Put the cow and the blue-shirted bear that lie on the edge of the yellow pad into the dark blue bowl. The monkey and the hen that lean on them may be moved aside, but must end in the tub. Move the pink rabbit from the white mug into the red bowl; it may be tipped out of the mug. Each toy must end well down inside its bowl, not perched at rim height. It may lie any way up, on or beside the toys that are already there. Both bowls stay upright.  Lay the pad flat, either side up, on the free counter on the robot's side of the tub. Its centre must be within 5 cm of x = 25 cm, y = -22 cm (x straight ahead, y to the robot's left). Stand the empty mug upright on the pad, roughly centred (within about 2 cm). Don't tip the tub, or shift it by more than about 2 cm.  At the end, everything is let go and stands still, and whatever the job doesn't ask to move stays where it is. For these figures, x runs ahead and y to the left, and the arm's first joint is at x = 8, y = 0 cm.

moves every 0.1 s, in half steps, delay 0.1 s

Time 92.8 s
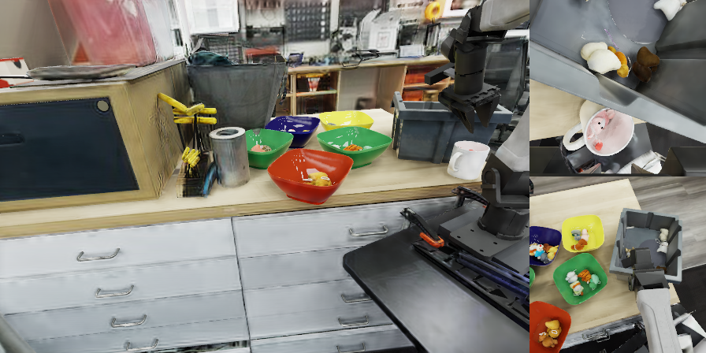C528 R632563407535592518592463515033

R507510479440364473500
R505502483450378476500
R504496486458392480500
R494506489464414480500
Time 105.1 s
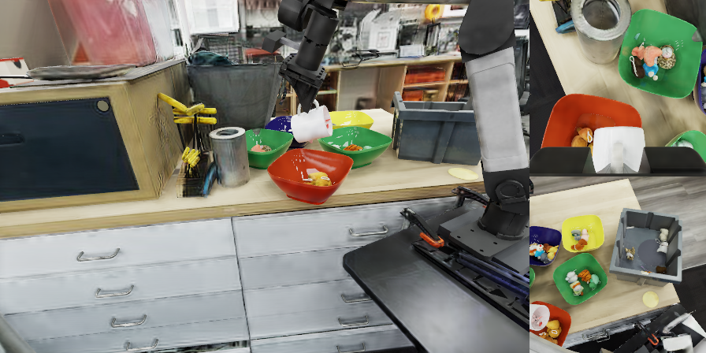C528 R517544409465590526536487592010

R382544496490496552490
R410526490495494555490
R424496488504492566490
R448480483511488575490
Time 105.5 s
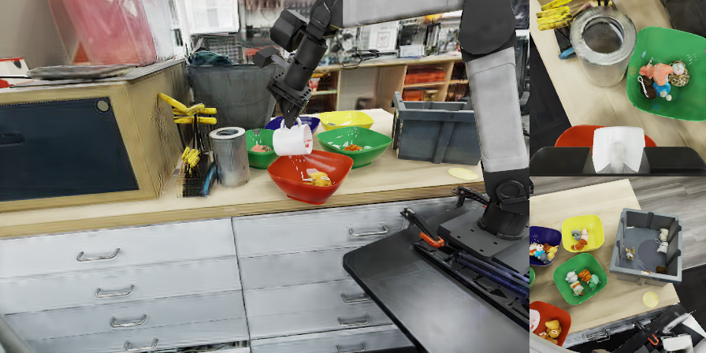C528 R507555410454585527542494590010

R465458482518486580490
R475454479521484581490
R480456485525482580490
R479458493528484580490
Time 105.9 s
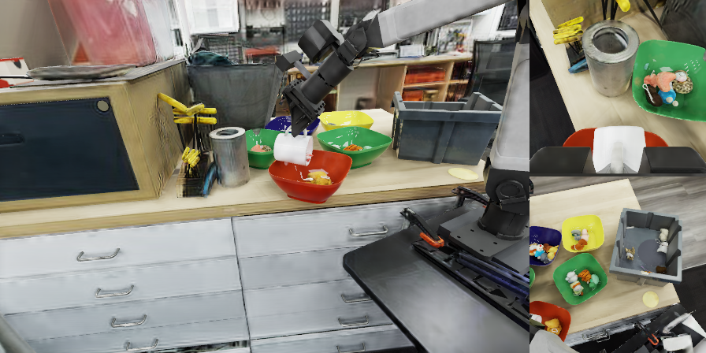C528 R511558405436570533544498590010

R478454495532482582490
R473446496532482582490
R471436495532480579490
R465424495532480572490
